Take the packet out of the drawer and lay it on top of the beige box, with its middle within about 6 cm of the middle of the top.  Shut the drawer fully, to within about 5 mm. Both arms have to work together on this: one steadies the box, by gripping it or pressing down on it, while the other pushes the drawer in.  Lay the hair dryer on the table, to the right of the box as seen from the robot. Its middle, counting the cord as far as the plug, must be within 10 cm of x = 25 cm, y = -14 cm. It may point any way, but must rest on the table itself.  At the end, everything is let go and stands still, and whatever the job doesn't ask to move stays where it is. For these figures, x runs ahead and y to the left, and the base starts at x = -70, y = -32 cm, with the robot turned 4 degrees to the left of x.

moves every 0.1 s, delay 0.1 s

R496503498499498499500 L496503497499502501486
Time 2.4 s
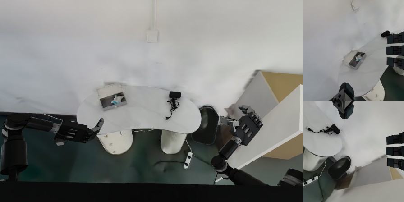C550 R620685374479574564403490480114e615647264 L394693364468530590595505532114e380646272 E500550

R494504497499497498500 L491508492497504503486
R494504497499498499500 L491507492497504503500
R495504497498498499500 L491507492497504503500
R494504497498497498500 L490508492497505503500
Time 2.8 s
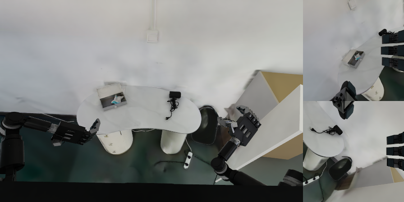C550 R617686373477575562403490477114e615647263 L391694362472532591596508527100e377645273 E500550

R494504497499497498500 L491508492497504502500
R494504497499497498500 L491508492497504503500
R494504497498497498500 L490508491497505503500
R495504498498498498500 L491507492497504503500
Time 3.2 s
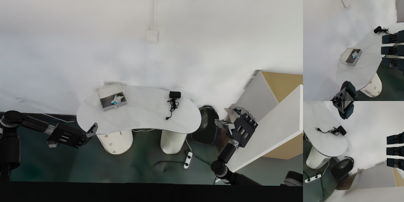C550 R613689371476577558404492472114e615647262 L387697359477534591597513520100e372644274 E500550

R494504498499497499500 L491508492497504503500
R493505497498497499500 L490508492497504503500
R495504497498498498500 L490507492497504503500
R494504497499497498500 L491508492497504503500
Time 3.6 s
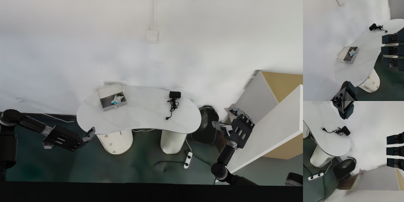C550 R609691369474580555406492467114e616647260 L384699356482537591598518513100e368642275 E500550

R493505497499497498500 L490508492497504503500
R495504498498497498500 L490507492497504502500
R494504498498497498500 L490507492497504503500
R492504497499497499500 L490508491497505503500
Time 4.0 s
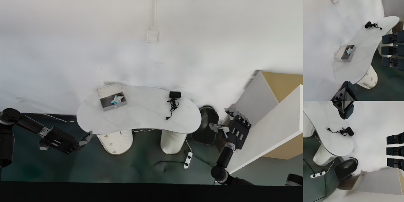C550 R605693368473582551408493462114e616647259 L380702353486539591597522505101e364641276 E500550

R495504497499498499500 L491508492497504503500
R495504497498498498500 L490507492497504503500
R493504498498497498500 L490508491497505503500
R494504498499497498500 L490508492497504503500
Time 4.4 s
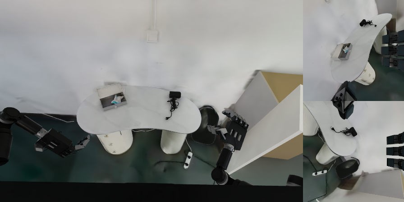C550 R602695366473584548409494459114e617647258 L376704350491542590597526497101e361639277 E500550

R495504498499497498500 L490507492497504503500
R494505497498497499500 L490507491497504503500
R494504498499497499500 L491507492497504503500
R494504498499497498500 L490508492497504503500
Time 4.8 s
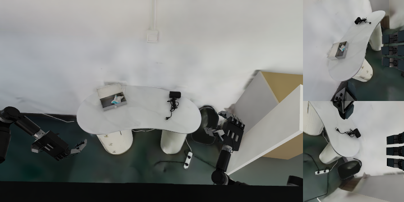C550 R597698364472585544411495454114e617647257 L373706347495546589595529490101e358637278 E500550

R494505497498497498500 L489508491497504503500
R495504498498498498500 L491507492497504503500
R494504498499498498500 L491507492497504503500
R493505497499497498500 L489507491497505503500
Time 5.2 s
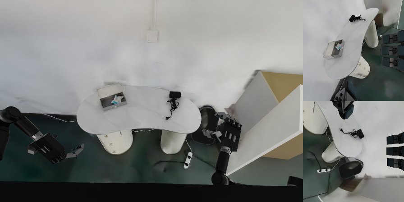C550 R594700363472587540414495450114e618647256 L369709343499549587593533482101e355636279 E500550

R494504498499497499500 L490507492497504503500
R494504498499497499500 L490507492497504503500
R494505498498497498500 L490507491497505503500
R495504498498497498500 L490507492497504503500
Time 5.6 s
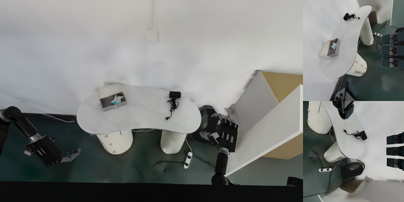C550 R590702361471588537416496446114e618647256 L365712340504553585590535474101e353634280 E500550

R494504498499497498500 L490507492498504503500
R493505498499497498500 L489508491497504503500
R494504498498498498500 L490507491497504503500
R495504498498498498500 L491506493498504503500
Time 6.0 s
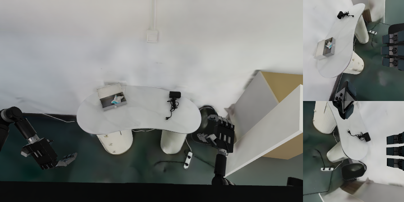C550 R586704359472590533419496441114e618647255 L361714336507556582587537467101e351632282 E500550

R494504498499497499500 L490508491497505503500
R494504498499497499500 L490507491497504503500
R494504498499497498500 L490507492497504503500
R494505498498497498500 L489507492497505503500
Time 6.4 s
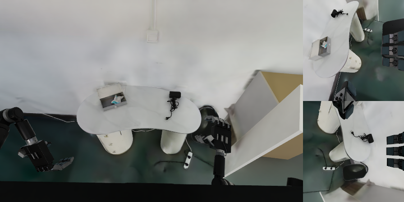C550 R582706358472591529422496438114e618647255 L358716333510560580583539460101e350631283 E500550

R495505499498497498500 L490506492497504503500
R495504499499497498500 L490507492497504503500
R494504498499497498500 L489508491497504503500
R494504498499498499500 L490507492498504503500
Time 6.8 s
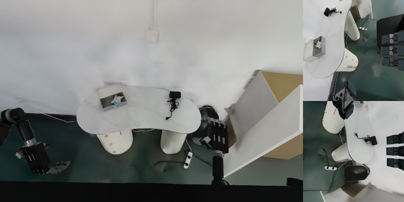C550 R578709356472593525425495434114e619647255 L354719330513563576578541453101e349630284 E500550

R494505498499498499500 L491506492498504503500
R493505498498497498500 L490507491497505503500
R494504499498497498500 L490507492497505503500
R495504499499497498500 L489506492497504503500
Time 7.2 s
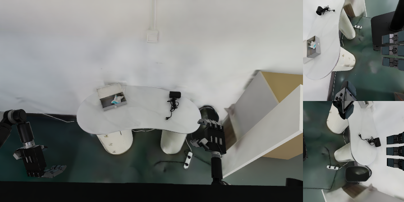C550 R574711354473594521428495430114e618647255 L351721327516566573573542446101e349629285 E500550

R494505498499497498500 L489507491497504503500
R494504498499497499500 L490507492498504503500
R494504499498497499500 L490506492498504503500
R494505499498497498500 L489507491497505503500
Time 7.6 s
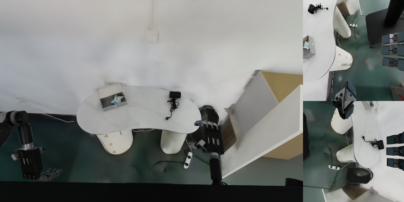C550 R570714352474595517432494427114e619647254 L347723324518569570568543440101e349628287 E500550

R495504499499498498500 L490506491497505503500
R495504499499497498500 L490506492497504503500
R494505498499497498500 L490507491497504503500
R495505498499498498500 L490506492498504503500
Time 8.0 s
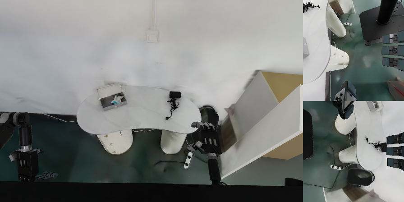C550 R567716350475596513436493424114e619647255 L343726321520573565562543434101e349628288 E500550

R495505499498497498500 L490506492497505503500
R493505499498497499500 L489507491497505504500
R494504499499497499500 L490506492498504503500
R495504499499497498500 L491506491497504503500
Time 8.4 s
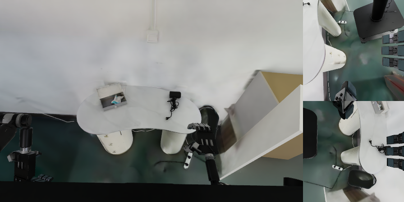C550 R563719348476597508440492421114e618647255 L339728318521576562555543428101e350628289 E500550

R494505499499497498500 L490507491497505503500
R494504499499498498500 L490507492497505503500
R494504499498497498500 L490506491497504503500
R494505499498497499500 L490506491497505503500
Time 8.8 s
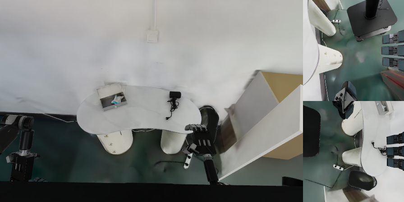C550 R559721347478597505443492418114e618647256 L335730315522579557548542423101e352628290 E500550

R495505499499498499500 L490506491498505503500
R494505499499497498500 L490506492498505503500
R493505498499497498500 L489507490497505503500
R495504499499497498500 L490506492497504503500
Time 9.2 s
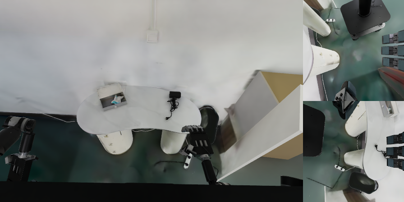C550 R555723345480598501447490416114e617647256 L331733312522582553541541419101e353629291 E500550

R495504499499497498500 L491506492497504503500
R494505499498497498500e496500498 L490506491497505503500
R494505500498497499500e496500498 L490506492497505503500
R494506498499497499500 L490506491497505503500
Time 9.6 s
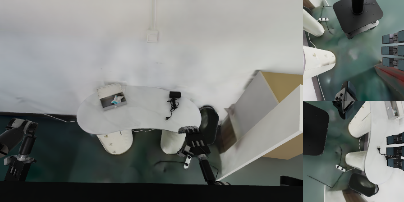C550 R551725344482598498452489413114e616647256 L328735309522585548534539414101e355629292 E500550

R494505498499497498500 L490506491497505503500
R494504500499498498500 L490505491498504503500
R494505500499498498500 L490506492498505503500
R493505499498497498500 L490507490497505503500
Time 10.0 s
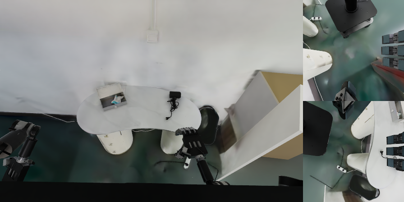C550 R548728342484599495455488411114e615647256 L324737306522587544526538411101e358630293 E500550

R494504499498497499500 L491505492497505502500
R495504499499497499500 L490505491497505502500
R494505499499497498500 L489506491497505503500
R494505500499497498500 L491506492497504503500
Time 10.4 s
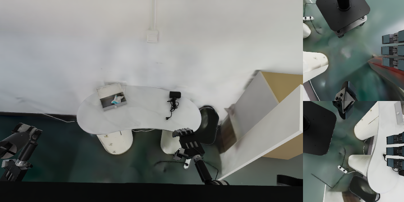C550 R544730340487599491460486409114e614648257 L320740303521590538519535408101e362630296 E500550

R494505500499497498500 L491505492497505503500
R494505499498497498500 L490506491497506503500
R494504499498498499500 L491506492497505503500
R495507499499498499500 L491507491497504503500
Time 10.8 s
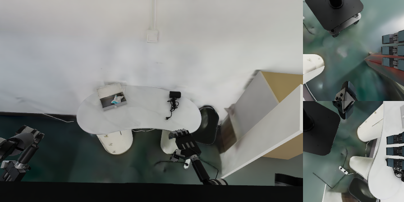C550 R539731338489599487465484408114e613648258 L316741300520592534511533406101e367631300 E500550

R494506499499497498500 L490507490496505503500
R495507500498497498500 L490507490497505502500
R495506500498497499500 L491506491497505502500
R494506499499497498500e499507497 L490506491497505503500
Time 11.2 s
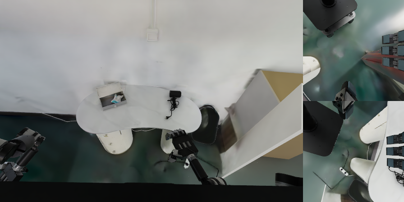C550 R535730336491598484469482407114e613648259 L313741297519594529504529404101e368632299 E500550

R495506499499498498500e496506497 L490507490497505503500
R494506499499498498500 L490506490496505503500
R493508499498497499500 L490507490496505503500
R494507499498497499500 L491507491497505502500
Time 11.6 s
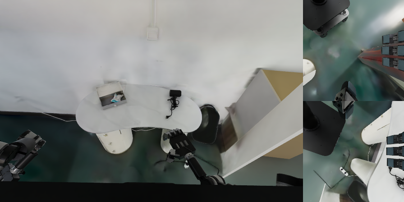C550 R532729336495598482473481406114e613647258 L309741294516596524496525403101e369633297 E500550

R495506500499497498500 L491507491497505503500
R493506499499497498500 L490506490497505503500
R495507499498498499500 L491507490497505502500
R494505500498497499500 L490506490497505503500
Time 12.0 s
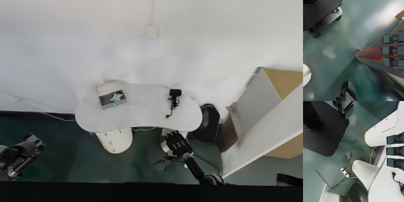C550 R528730333498598479477479405114e613648258 L305740291514597520488521403101e369635294 E500550

R493507499499497498500 L490507490497505503500
R494507500499498498500 L491507490496505502500
R494506500498497499500 L491507491496505502500
R493507499498497499500 L490507490497505503500
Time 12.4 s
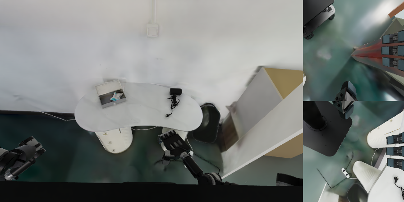C550 R524729331501597476482477404114e612647258 L301739288511598515481517403101e369636291 E500550

R495507499499497499500 L491506491497504503500
R495506500499498499500 L492506492497504502500
R495506500499498498500 L492506492497504502500
R495505500499498498500 L492505492497504502500
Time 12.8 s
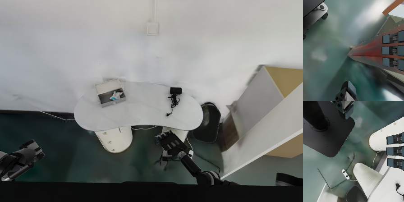C550 R521728330504596474486475404114e612648259 L298738285509599511474513404101e369637289 E500550

R496506500499498499500 L493505493498504502500
R497504501499498499500 L494504493498503502500
R497504501 L494504493498503502500
R498504501499499500500 L495504494498503501500
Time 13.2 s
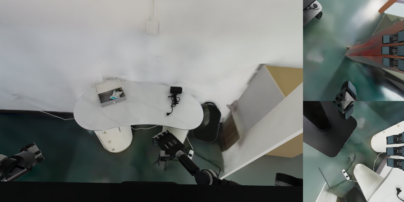C550 R519727329506596472489473404114e611648259 L295737283506599509470510405101e370638287 E500550

R498503501 L495504494497502501500
R499503502500499499500 L495503495498502501500
R499504502 L496503495499502501500
R500503502499500499500 L497502496499502501500
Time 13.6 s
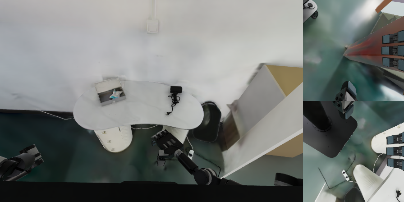C550 R517726329507596472490473404114e610648259 L294737281504600506467508406101e370639286 E500550

R500502502 L497502496
R500502502500499499500 L497503496498502501500
R500502502 L497503496498502501500
R500503502 L497503496
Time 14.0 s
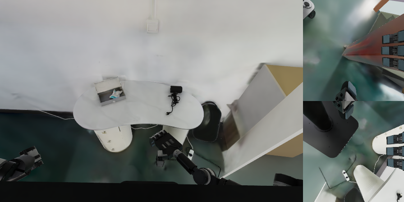C550 R515725328509595471492472404114e609648259 L293737280503600506465506407101e370639284 E500550

R500502502500500500500 L497502496498501501500
R501502502 L498502497
R501503502499500499500 L498502497
R501502503 L498501496499502500500
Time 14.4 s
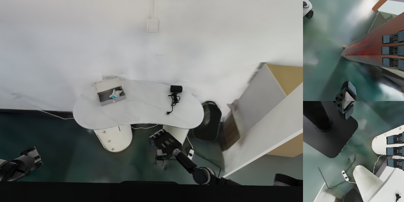C550 R515724329509595471492472404114e609648259 L292736280502600504464505407101e370640284 E500550

R500502502e500500504 L498502496
R500502502500499500500 L497502496e505504497
R500502503 L497502497499501501500e505506498
R501502503 L498502497e506506498
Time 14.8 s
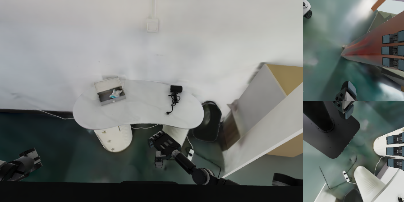C550 R514725326510595470494470405114e608648259 L291736279502600504462504407101e370640283 E500550

R501502502 L498502496498502500500
R501502503 L498502496
R501502503500500499500 L498502497
R502501504 L499501498
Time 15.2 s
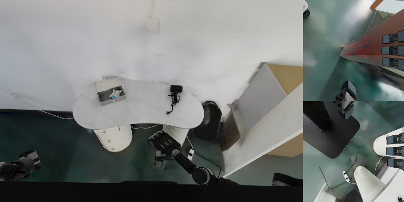C550 R514725327510595470494470405114e608648259 L290736279501600503461504408101e371641282 E500550

R502501503 L500501498
R502501503 L500501498
R502501503 L500501498
R501501502
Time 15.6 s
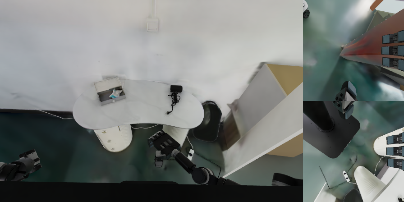C550 R514725327511595469494470405114e608648259 L290736279501600503461503408101e372641282 E500550

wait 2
B504499495
B508498489
B512497484
B515497483
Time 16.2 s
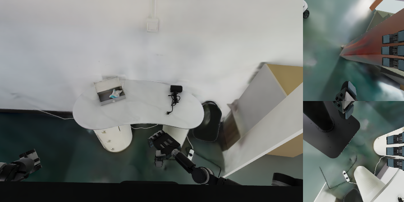C550 R514725327510595469494470405114e608648259 L290736278501600503461503408101e372641282 E500550

B516496480
B516496478
B516496478
B516496477
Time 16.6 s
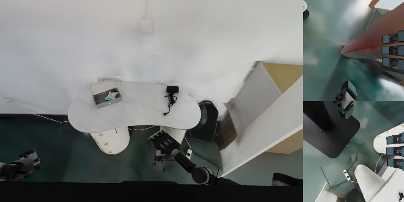C550 R514725327511595469494470405114e608648259 L290736278501600503460503408101e372641282 E500550

B516496477
B516496477
B516496477
B516495478
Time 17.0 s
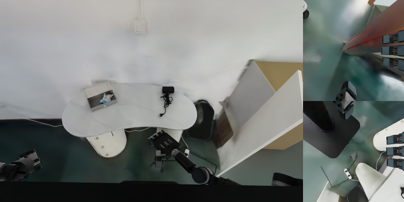C550 R514725327511595469494470405114e608648259 L290736278501600503460503408101e372641282 E500550

B516495478
B516495478
B516496478
B516496477
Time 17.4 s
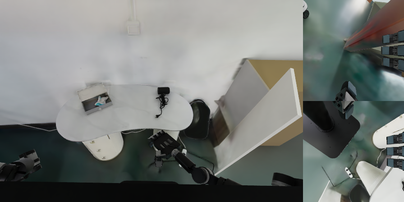C550 R514725327511595469494470405114e608648259 L290736278501600503460503408101e372641282 E500550

B516496477
B516496477
B517496477
B517496478
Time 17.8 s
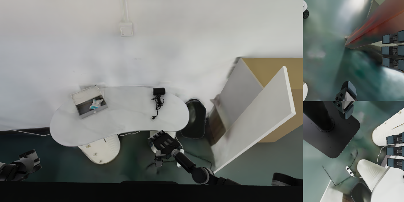C550 R514725327511595469494470405114e608648259 L290736278501600503460503408101e372641282 E500550

B517496478
B516496477
B516496477
B516496477
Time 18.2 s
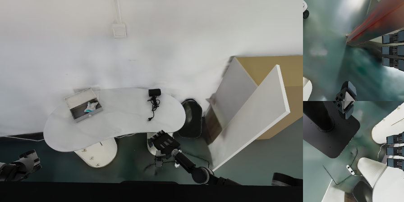C550 R514725327511595469494470405114e608648259 L290736278501600503460503408101e372641282 E500550

B516496477
B516496478
B516496478
B516496478
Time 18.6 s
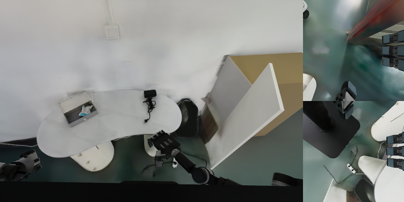C550 R514725327511595469494470405114e608648259 L290736278501600503460503408101e372641282 E500550

B516496478
B516496477
B516496477
B516496477
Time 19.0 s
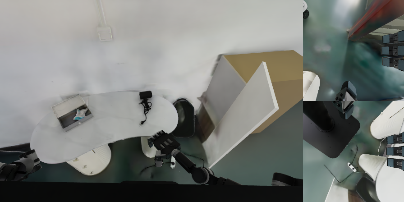C550 R514725327511595469494470405114e608648259 L290736278501600503460503408101e372641282 E500550

B517496477
B517496477
B517496478
B516496478
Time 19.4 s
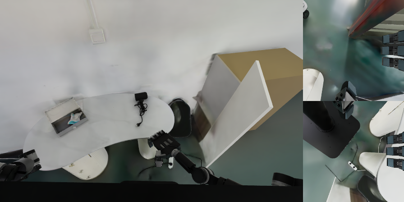C550 R514725327511595469494470405114e608648259 L290736278501600503460503408101e372641282 E500550

B516496478
B516496477
B516496477
B516496477
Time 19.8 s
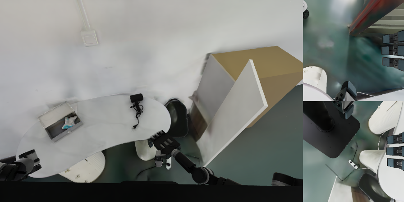C550 R514725327511595469494470405114e608648259 L290736278501600503460503408101e372641282 E500550

B516496477
B516496478
B517496478
B517496478
